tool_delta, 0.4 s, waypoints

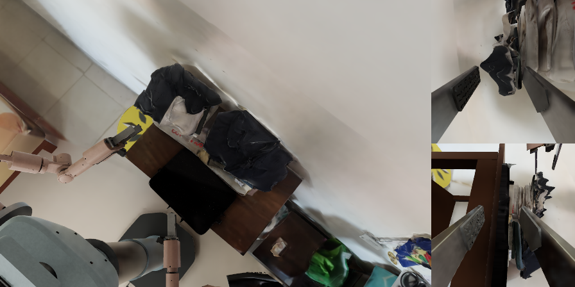R -162 1599 72, -3 5 100, 0 -100 5, 50. L -285 1424 370, 82 -31 48, 18 94 30, 62. Camera 1608, 0 98 22, 100 0 0

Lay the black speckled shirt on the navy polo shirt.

R489500520500500500494 L500500500499501500501
